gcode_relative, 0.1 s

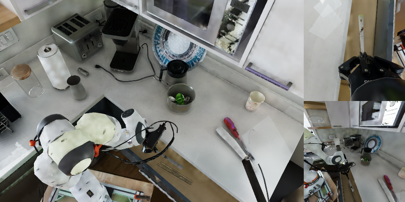R 305 -264 -33, -10 -43 -90, -94 34 -6, 11. Camera -168 -367 1176, 55 14 -82, 24 -97 0

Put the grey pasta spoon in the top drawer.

G91 G1 X-0.8 Y-1.9 Z-16.7 A0.0 B0.0 C0.0 S0.0
